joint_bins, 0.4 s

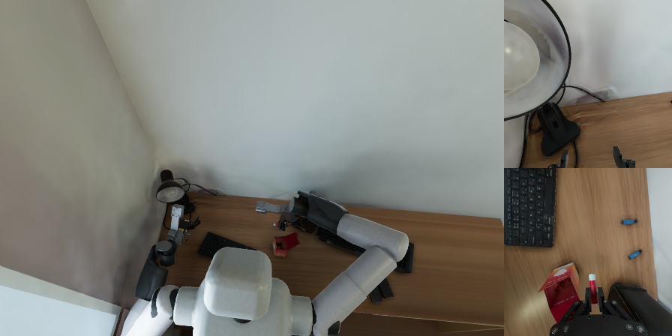R joints 118 44 -130 -110 69 47 28, 392 -125 175, 11 17 -98, 98 -19 8, 9. L joints 31 30 -11 -128 -34 41 3, 401 293 127, 81 -10 -58, -13 -99 0, 70. Camera -89 -8 1362, 54 2 -84, 9 -100 3

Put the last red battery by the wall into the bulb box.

137 131 124 116 112 132 144 0 128 128 128 128 128 128 128 255
